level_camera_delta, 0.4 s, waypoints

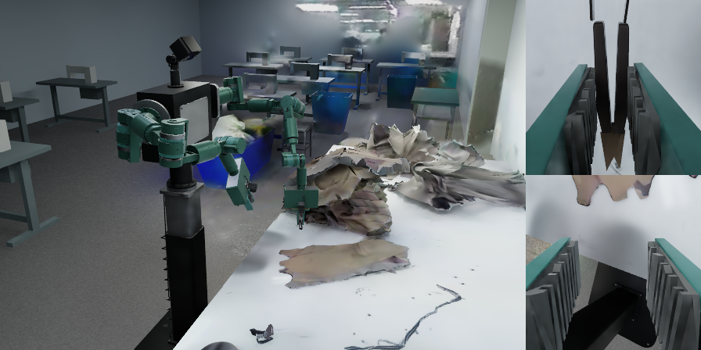R -48 683 1566, 32 87 37, -7 41 -91, 30. L 171 924 1912, 0 100 0, -100 0 0, 15. Camera 1015, 0 34 94, 100 0 0

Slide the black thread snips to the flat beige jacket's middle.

R500500500500500500499 L576517455491524469496
